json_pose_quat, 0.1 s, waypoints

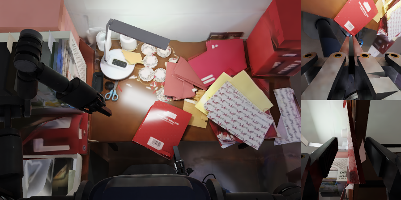R 240 -117 7, 98 22 0, 0 1 -100, 44. L 323 144 334, -12 -48 -87, 33 -85 42, 0. Camera 54 0 1205, 34 -1 -94, -2 -100 0
{"right": {"position": [0.240, -0.117, 0.007], "rotation": [0.553, -0.550, 0.445, -0.440], "gripper": 0.044}, "left": {"position": [0.323, 0.144, 0.334], "rotation": [0.235, 0.956, 0.147, -0.099], "gripper": 0.000}}

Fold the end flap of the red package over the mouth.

{"right": {"position": [0.224, -0.125, 0.006], "rotation": [0.554, -0.551, 0.444, -0.439], "gripper": 0.045}, "left": {"rotation": [0.237, 0.956, 0.144, -0.100]}}
